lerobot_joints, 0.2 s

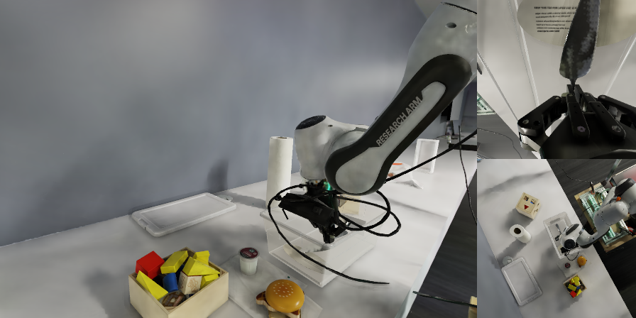R joints -53 -15 64 -152 -11 139 114, 397 1 29, -4 -37 -93, 100 -8 -1, 9. Camera 135 594 359, 72 -67 -19, -67 -74 3
{"j1.pos": -52.9, "j2.pos": -15.0, "j3.pos": 64.0, "j4.pos": -151.8, "j5.pos": -11.0, "j6.pos": 139.3, "j7.pos": 113.8, "grip.pos": 11}

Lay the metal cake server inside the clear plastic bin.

{"j1.pos": -54.4, "j2.pos": -13.5, "j3.pos": 65.1, "j4.pos": -151.6, "j5.pos": -11.9, "j6.pos": 140.9, "j7.pos": 114.5, "grip.pos": 0}
